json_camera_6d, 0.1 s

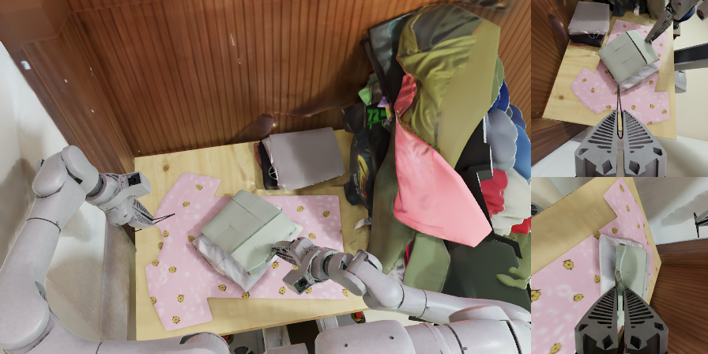R 33 206 1293, -52 -3 85, -54 -76 -36, 12. L -310 119 1210, 30 42 86, 30 81 -50, 10. Camera 1303, -1 -52 -85
{"right": {"position": [0.033, 0.206, 1.293], "rotation": [-0.657, 0.648, -0.384, -0.541, -0.761, -0.359], "gripper": 0.012}, "left": {"position": [-0.310, 0.119, 1.210], "rotation": [0.907, -0.405, -0.117, 0.299, 0.813, -0.500], "gripper": 0.010}}

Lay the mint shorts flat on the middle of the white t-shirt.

{"right": {"position": [0.036, 0.221, 1.299], "rotation": [-0.657, 0.644, -0.393, -0.552, -0.765, -0.331], "gripper": 0.000}, "left": {"position": [-0.310, 0.119, 1.210], "rotation": [0.907, -0.406, -0.116, 0.300, 0.813, -0.500], "gripper": 0.005}}
